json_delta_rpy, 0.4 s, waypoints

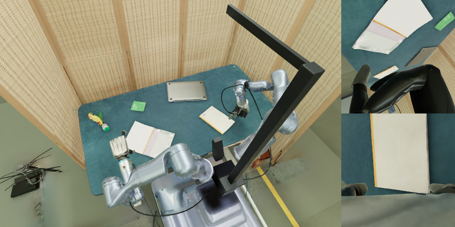R 335 -323 66, 3 62 -78, 28 -76 -59, 89, tips -14 74 132, -27 154 143, -33 74 91, -46 79 77, -59 77 63. L 303 388 209, 42 -57 -71, 90 16 41, 96, tips 8 79 128, 13 165 131, 34 86 85, 42 90 61, 54 91 47. Camera -273 363 1172, 57 -22 -80, -35 -94 1

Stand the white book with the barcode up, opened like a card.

{"right": {"position": {"x": 0.6, "y": 3.2, "z": -30.2}, "rotation": {"roll": 0.1, "pitch": -0.1, "yaw": 0.1}, "grip": 0.97, "thumb": {"thumb_x": 0.0, "thumb_y": 0.3, "thumb_z": -0.1}, "index": {"index_x": -0.1, "index_y": -0.3, "index_z": 0.1}}}
